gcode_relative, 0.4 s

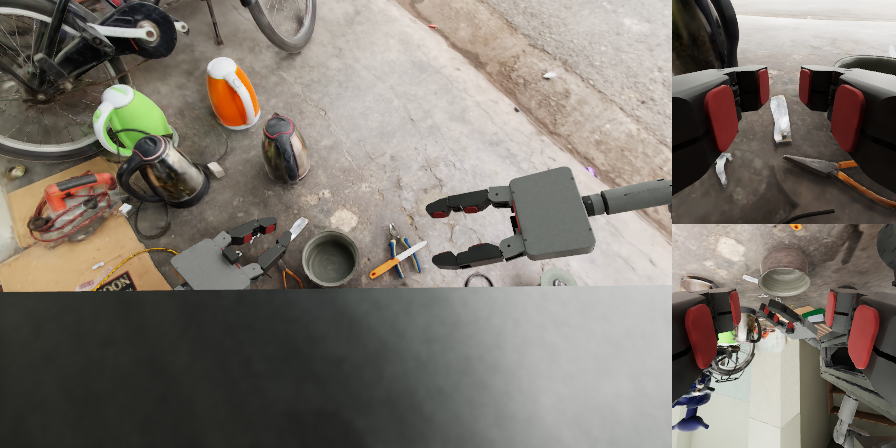R 425 -247 253, 1 85 -53, -100 2 1, 106. L 506 158 101, 67 -66 -34, -71 -70 -4, 46. Base. Camera 139 1 963, 41 -1 -91, -1 -100 0

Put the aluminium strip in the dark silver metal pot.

T2 G91 G1 X-1.4 Y1.5 Z-6.6 A0.0 B0.0 C0.0 S41.3
